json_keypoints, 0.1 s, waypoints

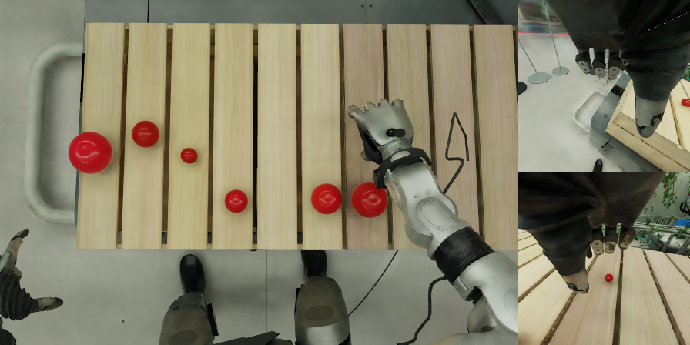R 310 -246 331, -2 0 -100, -99 -13 2, 54, tips -12 -71 136, -13 -143 138, 3 -89 86, 15 -87 85, 32 -94 83. L 170 253 375, 3 -42 -90, 93 34 -13, 93, tips -9 50 135, -13 165 126, 9 88 86, 22 90 84, 38 96 78. Camera 183 -59 1105, 12 -2 -99, -14 -99 1
{"right": {"points": [312.7, -246.3, 451.1, 347.1, -241.2, 330.4, 273.9, -250.6, 331.8], "thumb": [-11.9, -71.2, 136.5], "index": [-12.5, -143.3, 138.5], "middle": [2.9, -88.7, 86.1], "ring": [15.3, -87.1, 85.0], "little": [32.5, -93.6, 82.9]}, "left": {"points": [166.8, 304.2, 483.5, 222.4, 272.4, 367.3, 117.2, 234.0, 382.5], "thumb": [-9.3, 50.4, 135.2], "index": [-13.0, 164.8, 126.0], "middle": [8.6, 87.8, 86.3], "ring": [22.2, 89.8, 84.4], "little": [37.6, 95.7, 77.9]}}

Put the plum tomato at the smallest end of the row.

{"right": {"points": [325.0, -256.4, 449.1, 361.1, -250.4, 328.4, 284.1, -259.8, 329.9], "thumb": [-11.8, -71.4, 136.5], "index": [-12.5, -143.1, 138.5]}, "left": {"points": [166.2, 304.5, 482.5, 221.6, 272.5, 366.3, 117.0, 232.9, 382.2]}}
